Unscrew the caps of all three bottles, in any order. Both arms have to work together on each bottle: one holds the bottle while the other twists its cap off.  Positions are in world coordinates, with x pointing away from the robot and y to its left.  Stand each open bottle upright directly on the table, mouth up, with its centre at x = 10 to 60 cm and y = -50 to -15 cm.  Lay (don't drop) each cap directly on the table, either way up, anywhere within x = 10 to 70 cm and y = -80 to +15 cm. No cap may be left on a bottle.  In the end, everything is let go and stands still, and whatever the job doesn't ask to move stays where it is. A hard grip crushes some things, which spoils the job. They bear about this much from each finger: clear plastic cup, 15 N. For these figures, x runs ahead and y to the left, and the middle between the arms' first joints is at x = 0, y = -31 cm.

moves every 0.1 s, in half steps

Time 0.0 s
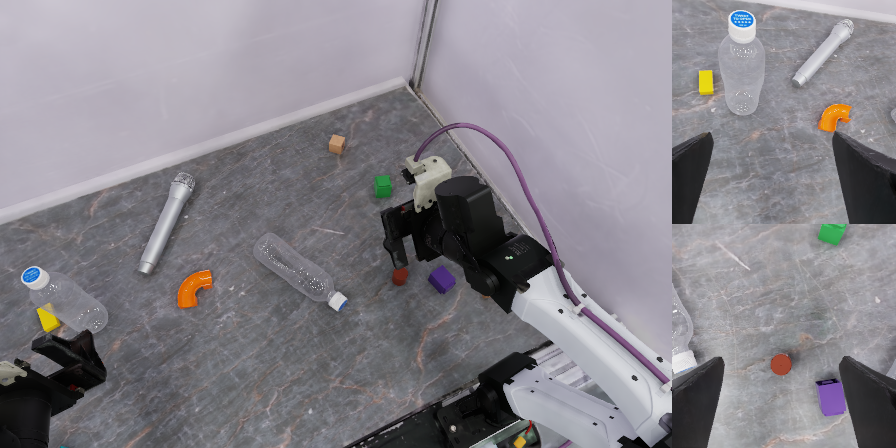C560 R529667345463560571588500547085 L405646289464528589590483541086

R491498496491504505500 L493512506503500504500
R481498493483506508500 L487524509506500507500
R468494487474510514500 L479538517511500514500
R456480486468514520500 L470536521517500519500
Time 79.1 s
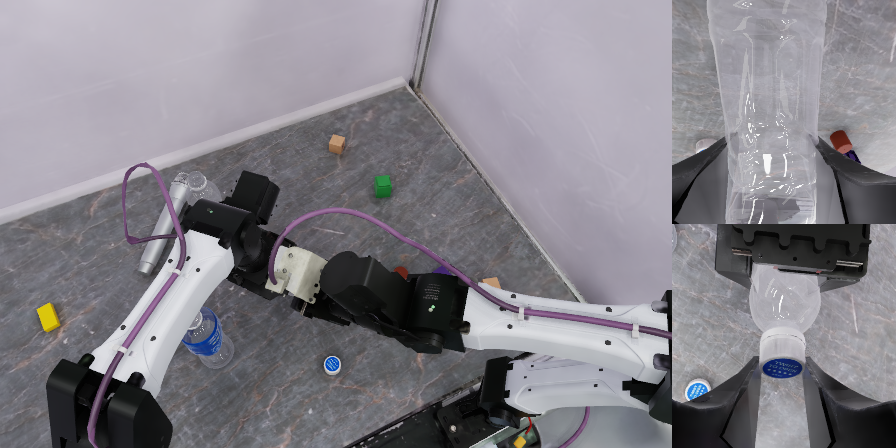C560 R489665317435559548530461587029 L475682329505597523543478587048

R507486499560446453500
R506486496552454460500
R506488496568438450500
R504490495585422436500
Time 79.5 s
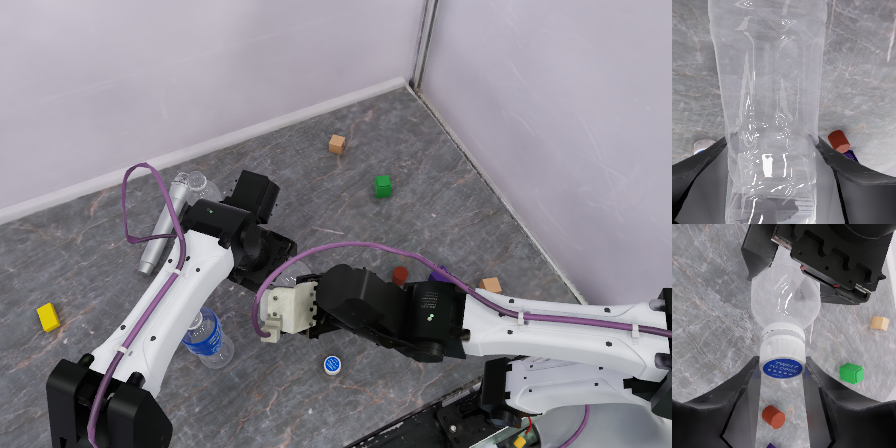C560 R490664317436559549497435576029 L475682330505597523543477587048

R508490493582424439500
R509486491570436449500
R515480487555448457500
R522476482548454463500
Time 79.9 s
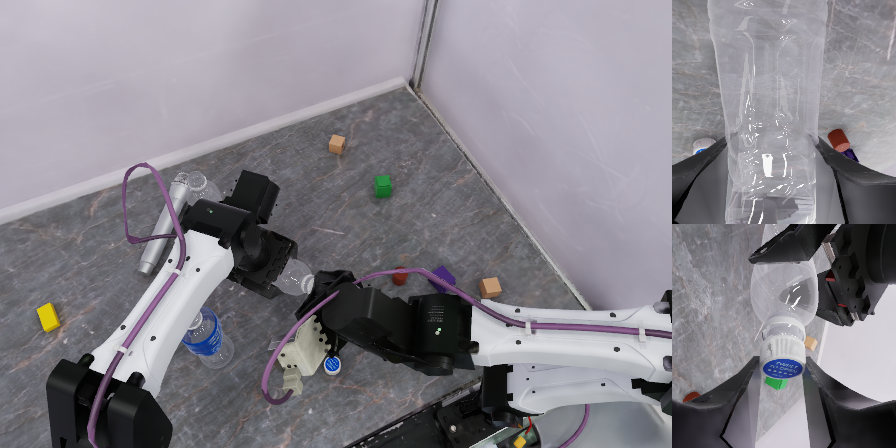C560 R491663316435559548461420546029 L476682330506597523543476587048

R518480484534468474500
R514486489524480482500
R512496497514490489500 L495502496
R511502501509496491500 L496502494
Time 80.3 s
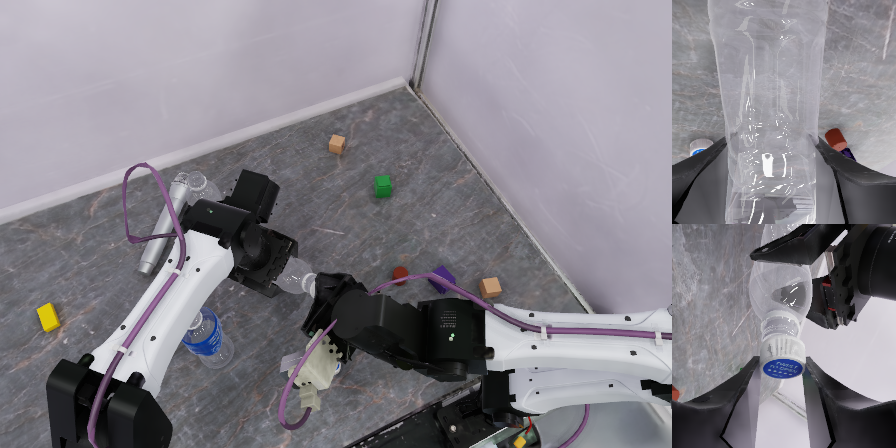C560 R492661315434558547452419533029 L476682330506597524543475587048

R509502500506498492500 L496502494
R509498500504498495500 L499502493
R507496499 L496502494
R505496498 L496502494
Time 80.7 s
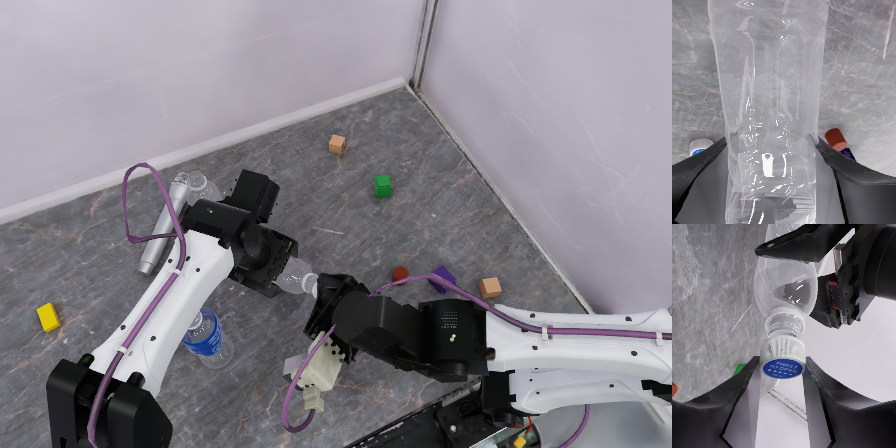C560 R493661315435559547449420531029 L476682330506597524543475587048

R503498499 L496502494
L498502495
L500502496
hold
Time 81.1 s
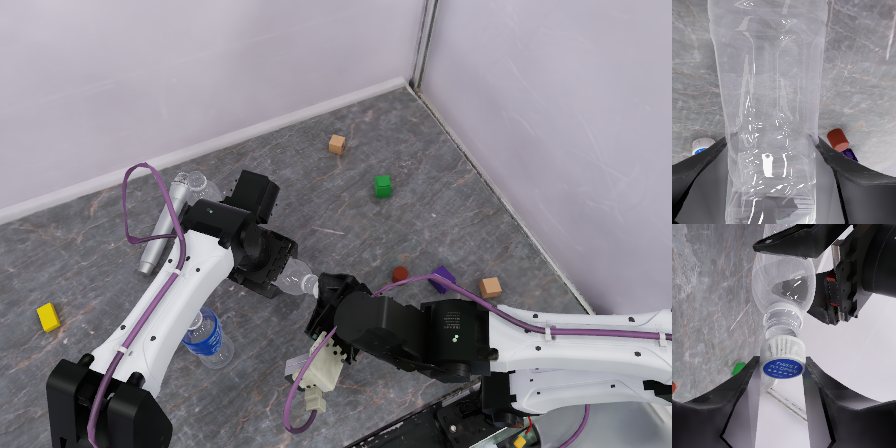C560 R493661314434559547449419530029 L476682330506597523543476587048

hold
hold
R519500493495502496500 L497478488498500495500
R537500487493502492500 L493456477496498489500
R551508486487504490500 L494432462496498485500
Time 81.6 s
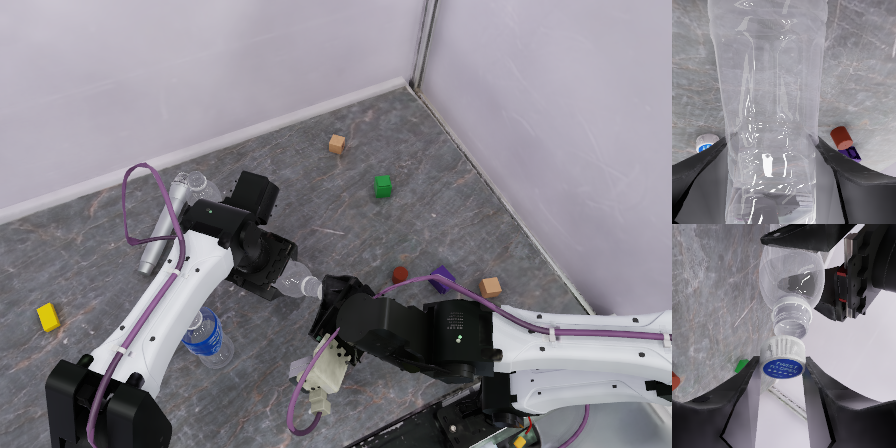C560 R495661314436561547447421530029 L476682329506597522543478587048

R556514489483508490500 L492408452499498479500
R554524492479510488500 L492396447500496476500
R538524494481508489500 L495420460500498480500
R537530495479508488500 L502432454497496479500
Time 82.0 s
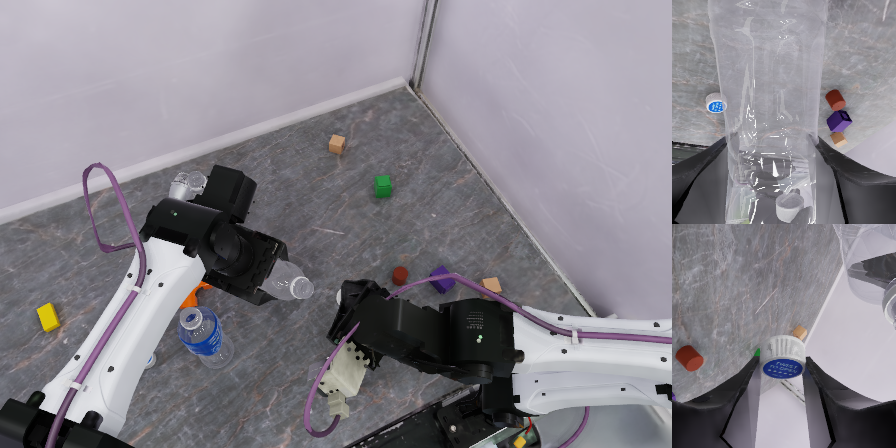C560 R503664312441567545442426535029 L475667321516596522540473588048

R539534496477510487500 L505444447492496479500
R544538496476510486500 L509440434490496475500
R534530494480508491500 L506444450494496480500
R537534493478508490500 L508442444494494475500
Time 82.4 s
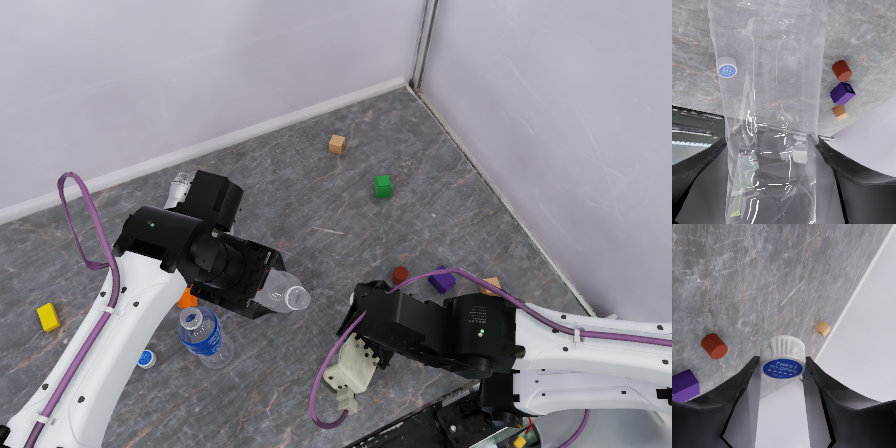C560 R508668313448574542439433542029 L476660313524595519536473589048

R539540492476510486500 L510448436493494472500
R547550493473512483500 L512454422488492470500
R538542494476510484500 L512458442491494476500
R540546490475510482500 L508462442492492474500
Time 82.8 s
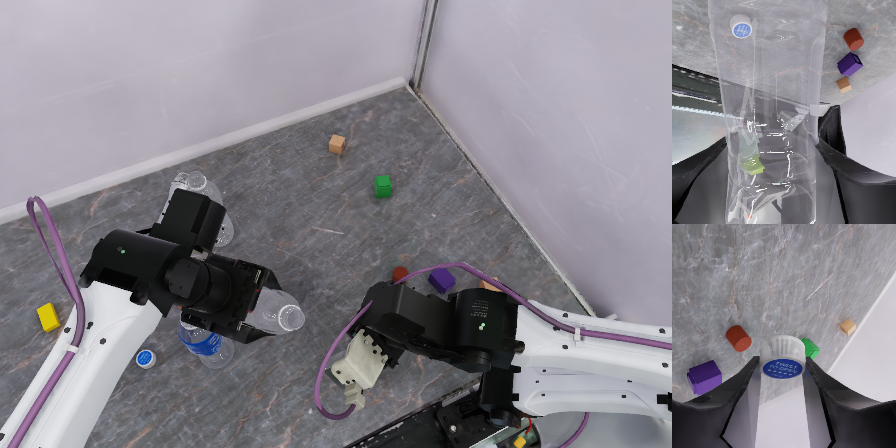C560 R513672313454580538437441549029 L476654303533593516531474592048

R541548488474510481500 L500474434489490473500
R547554489473512478500 L495484416485488471500
R538544489476510484500 L498478444492490474500
R542546486475510482500 L494484451493490472500
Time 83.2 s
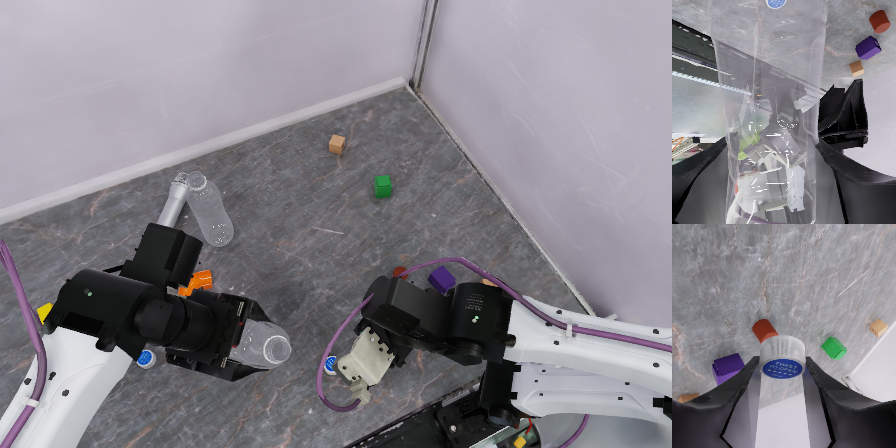C560 R519677313463587534434450556029 L475653290541590511524478595048

R543548485475512484500 L487500452490490469500
R550554484472514480500 L478522439482490467500
R555558482471514477500 L476530442481490465500
R556556480469514477500 L481534451485492462500
